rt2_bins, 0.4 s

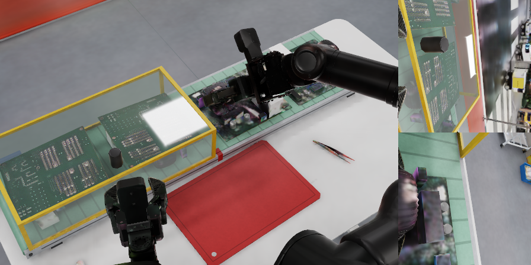R 693 -29 63, 61 25 -75, 6 -96 -27, 70. L 481 295 177, 89 -31 -35, -31 -95 4, 59. Camera -175 512 1128, 57 -32 -76, -49 -87 0

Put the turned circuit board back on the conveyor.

0 128 128 128 128 128 128 175 139 137 131 133 129 127 94
